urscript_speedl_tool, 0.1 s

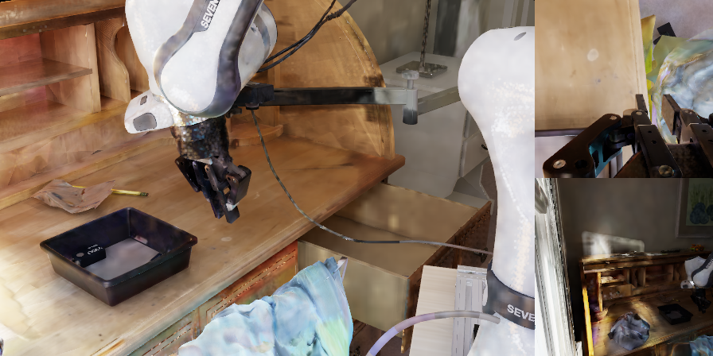R -61 439 874, 22 96 17, 74 -5 -67, 23. Camera 715, 0 40 91, 100 0 0

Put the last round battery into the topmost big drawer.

speedl(in_tool([-0.070, -0.056, 0.000, 0.05, -0.29, -0.25]), a=5)
rq_move(188)
